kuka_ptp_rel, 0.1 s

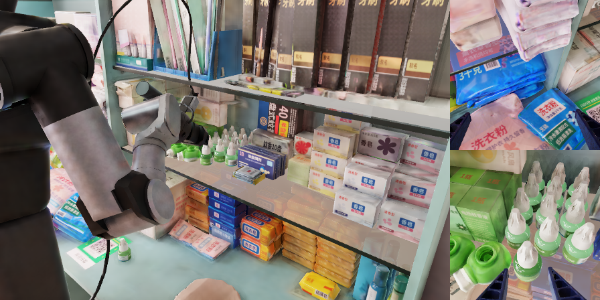R joints -17 -25 24 -128 -5 68 -65, 466 -96 362, 83 27 -50, 31 -95 0, 39. L joints 52 43 45 -125 108 49 145, 242 414 381, 75 -31 -59, -38 -92 0, 103. Camera -227 -765 749, 71 59 -39, 64 -77 1

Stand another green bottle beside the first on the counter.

R: PTP_REL {A1 -0.82, A2 0.69, A3 0.39, A4 3.06, A5 0.39, A6 -2.14, A7 -0.05}
R: GRIP(40.2)
